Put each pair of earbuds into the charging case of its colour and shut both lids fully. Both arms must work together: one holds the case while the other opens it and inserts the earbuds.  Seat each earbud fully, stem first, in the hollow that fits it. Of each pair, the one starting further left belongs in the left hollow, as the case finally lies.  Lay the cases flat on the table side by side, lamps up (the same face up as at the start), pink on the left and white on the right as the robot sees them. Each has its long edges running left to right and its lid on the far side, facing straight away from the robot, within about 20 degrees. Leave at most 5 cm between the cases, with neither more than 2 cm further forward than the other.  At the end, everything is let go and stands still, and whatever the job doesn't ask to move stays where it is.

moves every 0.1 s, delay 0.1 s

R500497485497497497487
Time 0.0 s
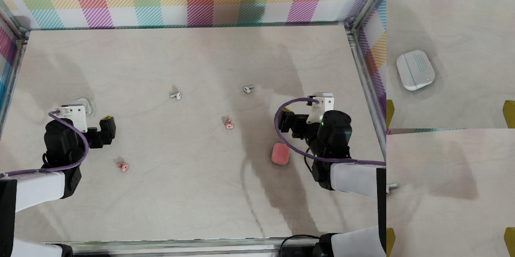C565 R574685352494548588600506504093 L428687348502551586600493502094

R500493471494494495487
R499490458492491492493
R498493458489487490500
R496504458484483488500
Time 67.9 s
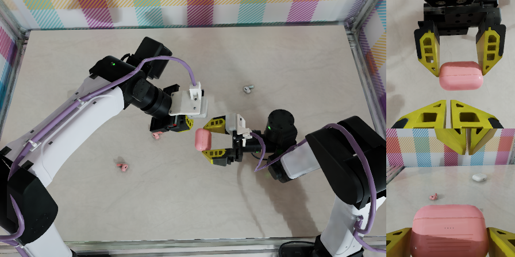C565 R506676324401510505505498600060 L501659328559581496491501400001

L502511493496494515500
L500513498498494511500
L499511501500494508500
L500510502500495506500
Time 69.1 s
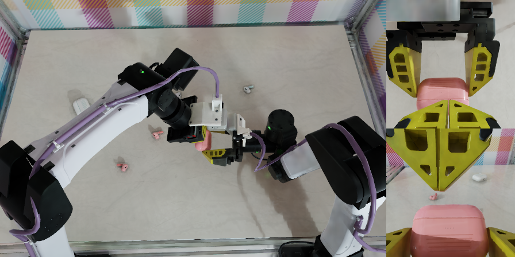C565 R506676324401510505505498600060 L507665324550586492493495400000

L498507505502497504500
L498506505502497504500
L498505505502497504500
L499505504502497503500
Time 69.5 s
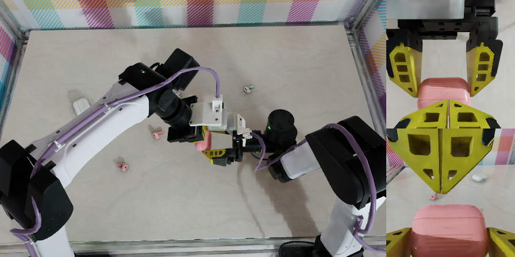C565 R506676324401510505505498600060 L507665324549587493494495400000

L499504503501498502500
L500502502
hold
hold
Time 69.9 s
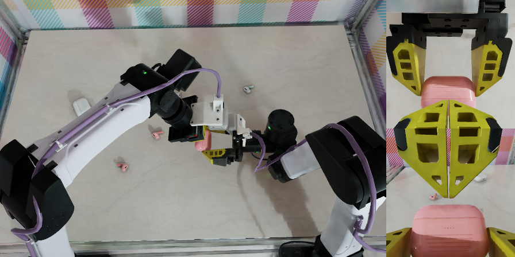C565 R506676324401510505505498600060 L507666325547588495496496400000

hold
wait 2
L499504499
L498509499
L498512500501500499500
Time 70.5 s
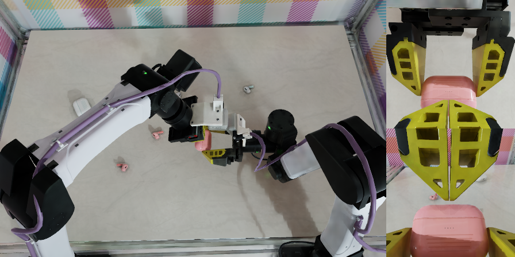C565 R506676324401510505505498600060 L507667325546588495496496400000

L498511501
L499505502
R500494500 L499500501
R500492500504500501490 L494496501
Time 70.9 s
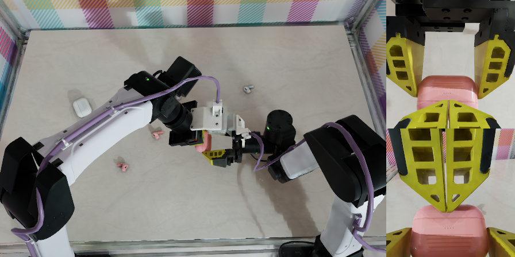C565 R507678324401512505506502600060 L507671325547588495496496400000

R500492500504500501490 L490495500
R500492499504499501490 L486496499
R500492500504500501490 L484497498
R500492500504500501490 L480498498
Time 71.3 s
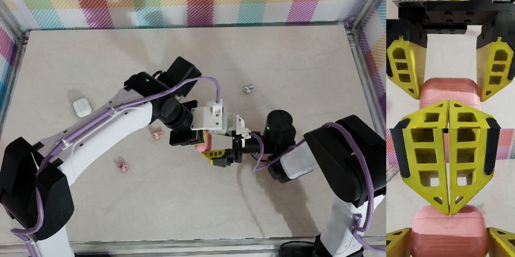C565 R507678324401512505506502600060 L508672325548588496496497400000

R500492500503500501490 L478499499
R501493500503500501490 L478500500
R501494500503500501490 L477500500500500504500
R501496500 L476502500500500505500
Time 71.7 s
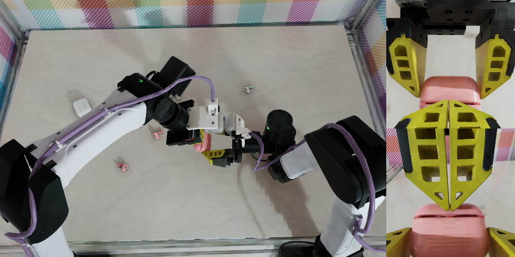C565 R506677323401511505505501600060 L506670325552586496495498400000

R501497500 L474502499500500505500
R501497500 L472502499500500505500
R501497500 L474503499500500505500
R500498499 L478503498499500505500
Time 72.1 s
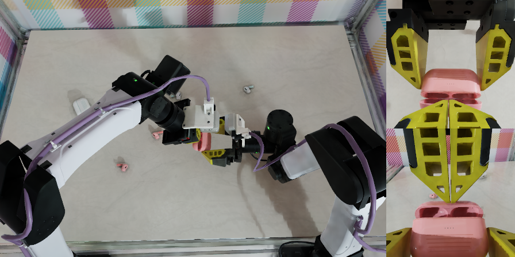C565 R506677324401511506506500600060 L504670326552585496496498400000

L483502496499500505500
L488500495500501504500
R500502498 L491499495500502503500
R500507500497500499490 L494497495
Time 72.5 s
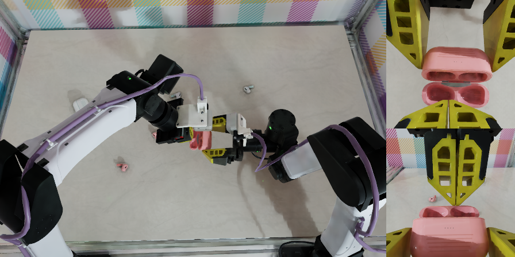C565 R507674324401509506505496600060 L500672327549587497498498400000

R500507500497500499490 L494497495
R500507500497500499490 L494497496
R500507501497501499490 L495496496
R500507501497501499490 L497496497
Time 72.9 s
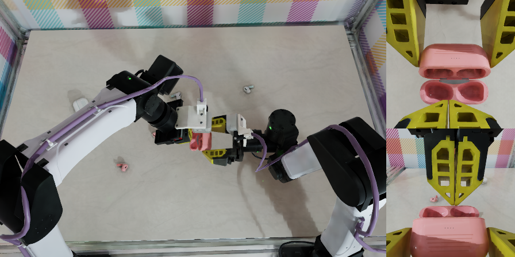C565 R507674323401509505504496600060 L499672326548588496496497400000

R500507502497501499490 L499495499
R500508502496501499490 L501495500
R500508501496501498490 L502496501
R500508501496501498490 L502496502
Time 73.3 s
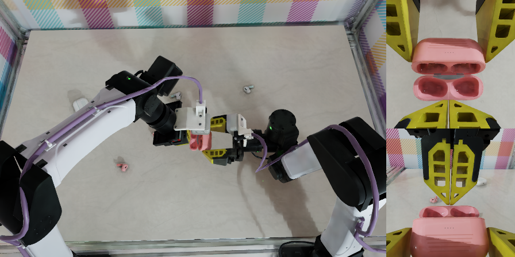C565 R506674323400509505504495600060 L498672325546588495496496400000

R500508501496501498490 L502496502
R500507501496501498490 L502497502
R500507501496501499490 L502498502
R500505501497501499490 L502498502
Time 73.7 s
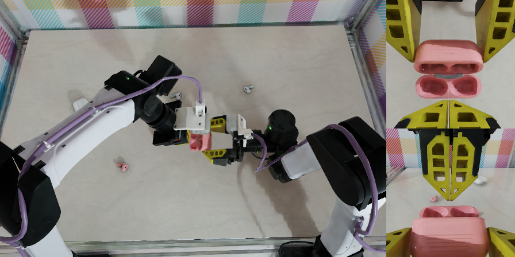C565 R506674323401509504504496600060 L498671325547588495496497400000

R500504501 L502499502
L502499501
L502499501
L502499501
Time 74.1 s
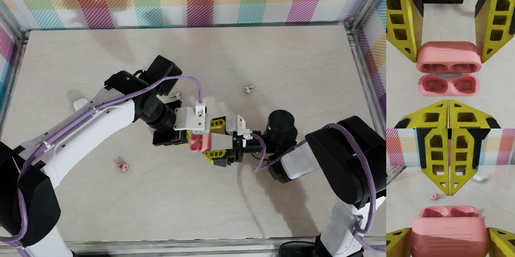C565 R507676323401510504504498600060 L498671325547588495496497400000

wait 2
L488491502500499499500
L476483505500499498500
L465487511499497493540
L460495514497495489540
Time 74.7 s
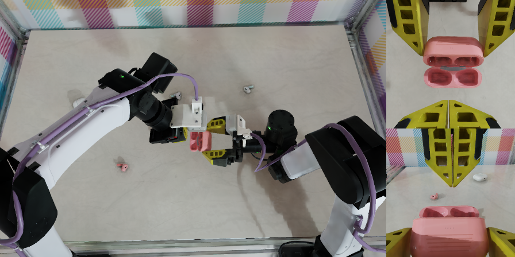C565 R507676323401510505505498600060 L496670326547588497497498400000

L465505510496496488524
L471512511497497485500
L476512514500498482500
L480509517502498481500
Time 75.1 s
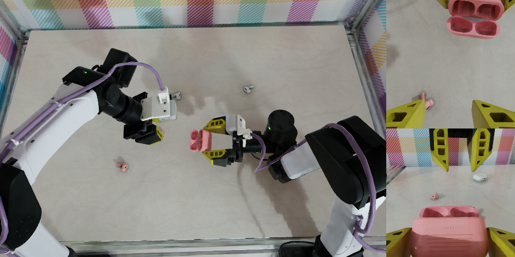C565 R507676323401510505505498600060 L480671331555583499507494400040

L482513519504498482500
L486518518505499483500
L488524515505500484500
L493520512504501487500
